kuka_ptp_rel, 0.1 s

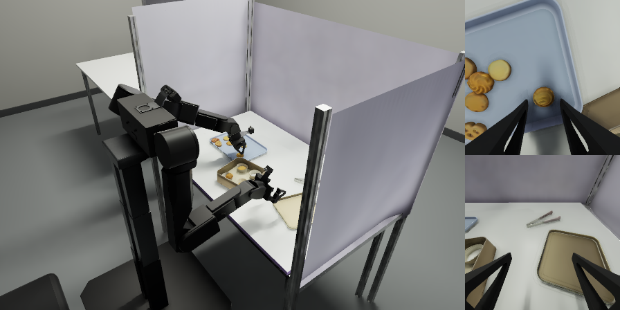R joints 4 5 -1 -105 -5 -1 31, 446 -225 106, 94 0 -35, 0 -100 0, 99. L joints 56 -28 -78 69 71 26 -57, 552 176 43, 27 -7 -96, -26 -97 0, 51. Camera -396 -1059 1075, 49 67 -56, 81 -59 0

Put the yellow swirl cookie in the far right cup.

L: PTP_REL {A1 -0.17, A2 0.17, A3 -0.02, A4 -0.45, A5 -0.01, A6 -0.23, A7 0.31}
L: GRIP(51.9)
